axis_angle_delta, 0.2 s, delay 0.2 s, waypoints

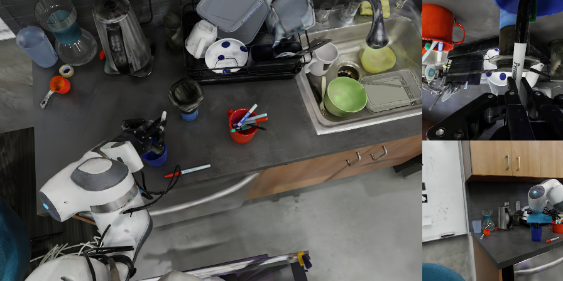R 462 46 176, 60 -63 -49, 72 70 -2, 10. Camera 99 -11 932, 36 -8 -93, -20 -98 1

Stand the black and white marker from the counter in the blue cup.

position: -0.4 1.8 -2.6; rotation: 0.52 0.60 0.61 3.9; gripper: 0.0
